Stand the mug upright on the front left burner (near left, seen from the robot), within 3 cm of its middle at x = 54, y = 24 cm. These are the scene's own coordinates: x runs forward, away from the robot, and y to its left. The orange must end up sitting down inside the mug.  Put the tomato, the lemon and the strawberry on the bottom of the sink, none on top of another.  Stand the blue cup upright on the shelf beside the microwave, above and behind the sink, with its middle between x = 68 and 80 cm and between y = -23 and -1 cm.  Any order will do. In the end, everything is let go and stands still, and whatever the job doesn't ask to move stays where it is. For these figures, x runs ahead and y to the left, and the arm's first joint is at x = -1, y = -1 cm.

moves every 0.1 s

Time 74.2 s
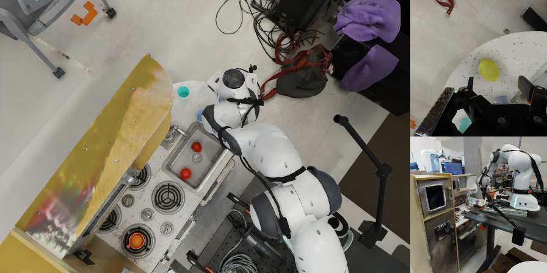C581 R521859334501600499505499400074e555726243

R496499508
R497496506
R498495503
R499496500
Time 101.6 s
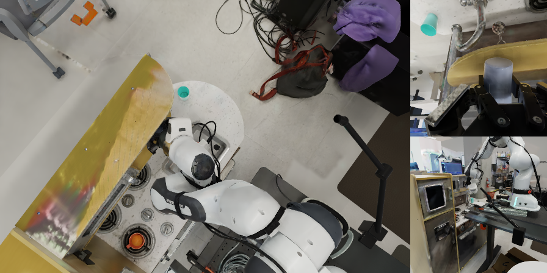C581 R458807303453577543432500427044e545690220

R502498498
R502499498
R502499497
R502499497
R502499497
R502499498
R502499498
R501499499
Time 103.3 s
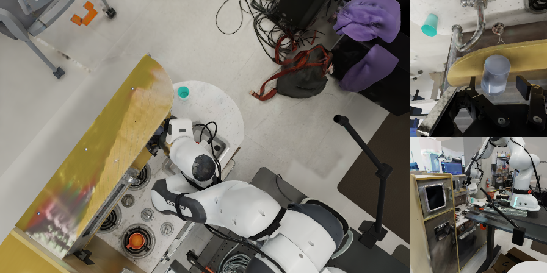C581 R458806303453577543432500426068e546689219

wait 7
R506495495
R512489489
R522480480
R529472471
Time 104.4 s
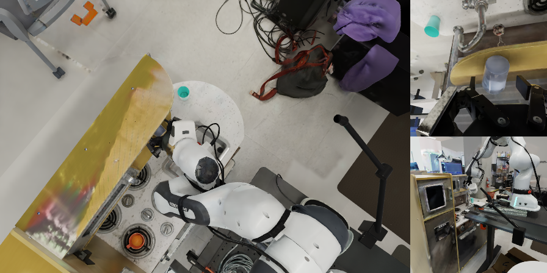C581 R462804301453577543432500427068e548686218

R534468466
R536466464
R532471468
R526476473
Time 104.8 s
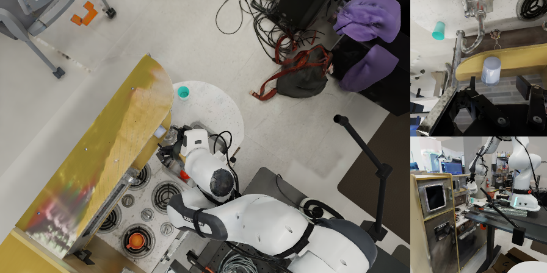C581 R471796292453577543432500427068e557677212

R517485482
R508491489
R502495495
R498496499
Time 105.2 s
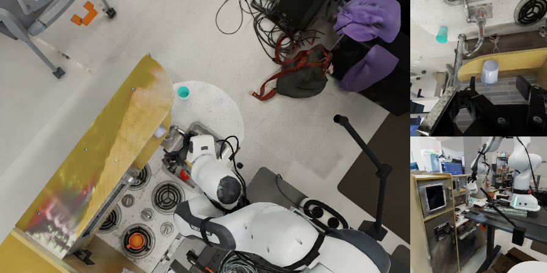C581 R475793289454578543432500426068e560673208

R497497501
R497496502
R497496502
R497497502
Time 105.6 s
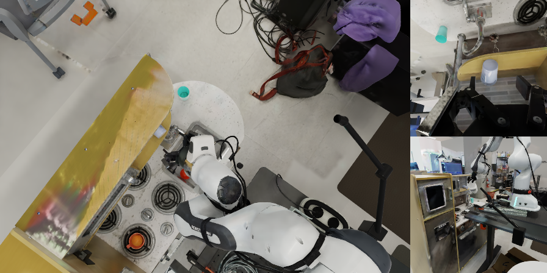C581 R474793288453577543432500426068e560673208

R498498502
R498498501
R498499501
R499500501
R499500502
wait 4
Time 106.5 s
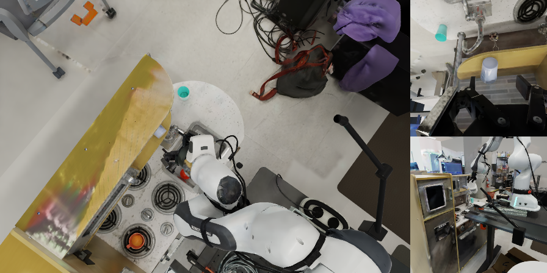C581 R474792289453577543432500427068e560673208

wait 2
R493508506
R486515512
R478524520500499500500
R471532525
R472533525
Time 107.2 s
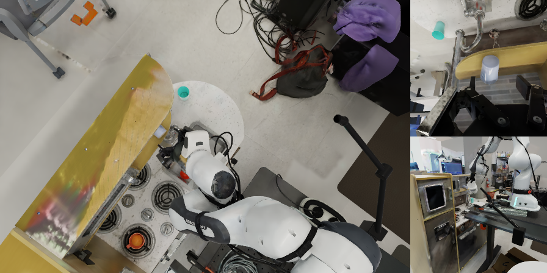C581 R469796293452577543432499427068e557677212

R473534525
R476532523501498499500
R480529520501498499500
R483526517501498498500
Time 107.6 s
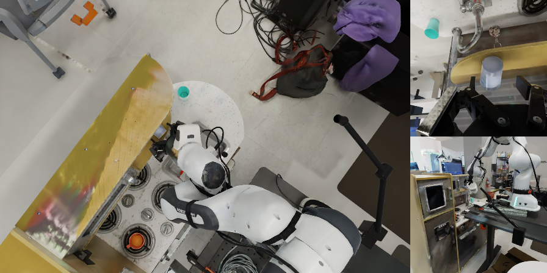C581 R463802298452576543432498427068e551684218

R487523514502498498500
R489520511502498498500
R490518509501498498500
R493515507501498498500
